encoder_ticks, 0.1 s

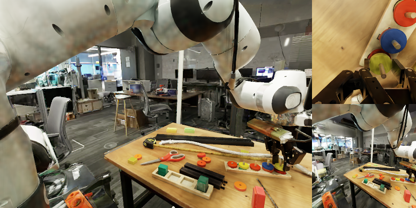R joints -12 62 -4 -69 4 135 14, 741 -194 39, 5 -3 -100, 51 86 0, 36. Camera 65 -299 395, 62 76 -21, 77 -64 -3
1914,2757,2001,1267,2091,3580,2209,36

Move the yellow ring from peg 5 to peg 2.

1917,2711,2000,1219,2089,3580,2208,0
